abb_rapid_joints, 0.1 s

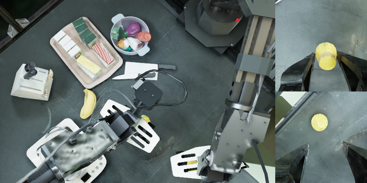R joints 30 21 3 0 62 -18, -231 -83 78, -5 4 -100, 63 77 0, 57. L joints -6 24 1 -4 40 -13, -67 -55 78, -9 -39 -92, -98 -11 15, 33. Camera -98 -4 706, 15 -16 -97, -71 -70 1
T_ROB_R: MoveAbsJ [30.4,20.5,3.1,-0.4,62.4,-18.3], vmax, fine, tool0;
T_ROB_R: g_MoveTo 57.3;
T_ROB_L: MoveAbsJ [-5.8,23.8,1.1,-3.9,40.5,-12.5], vmax, fine, tool0;
T_ROB_L: g_MoveTo 33.2;

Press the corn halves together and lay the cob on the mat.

T_ROB_R: MoveAbsJ [33.1,29.0,-8.0,-2.9,72.0,-16.1], vmax, fine, tool0;
T_ROB_R: g_MoveTo 58.1;
T_ROB_L: MoveAbsJ [-5.8,23.8,0.9,-3.8,40.4,-12.6], vmax, fine, tool0;
T_ROB_L: g_MoveTo 22.5;
